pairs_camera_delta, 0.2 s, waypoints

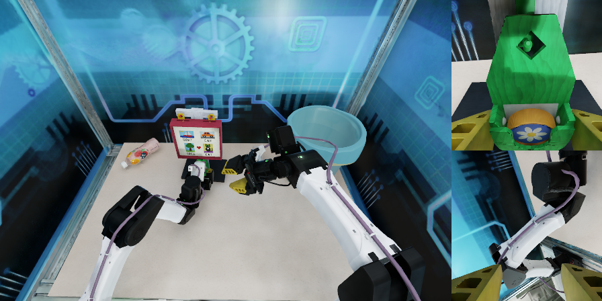R 9 81 623, -86 24 45, 43 81 39, 46. L -104 86 951, 12 -59 80, 99 7 -9, 56. Camera 807, -1 -69 -72

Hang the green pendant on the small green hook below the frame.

R: position x=+0 y=+0 z=+0 rotation rx=+0.1 ry=+0.0 rz=+0.0 grip=+1 | L: position x=+0 y=+0 z=+2 rotation rx=-0.1 ry=-0.1 rz=+0.1 grip=-41
